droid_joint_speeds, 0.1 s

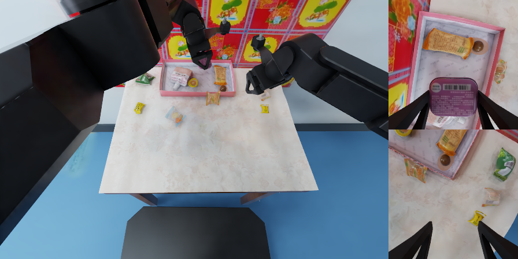R joints -51 39 63 -98 -59 -22 74, 599 -173 125, 31 15 -94, 47 -88 1, 61. L joints 77 10 -73 1 40 -63 -40, 734 -12 109, 9 -30 -95, -98 -20 -3, 60. Torso joints 156. Base. Camera 221 23 518, 49 -1 -87, 1 -100 2

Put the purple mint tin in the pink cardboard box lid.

[0.00, 0.00, 0.00, 0.00, 0.00, 0.00, 0.00, 0.39, 0.00, 0.03, 0.00, -0.03, 0.00, 0.00, 0.01, 0.81, 0.000, 0.000, 0.000, 0.00]
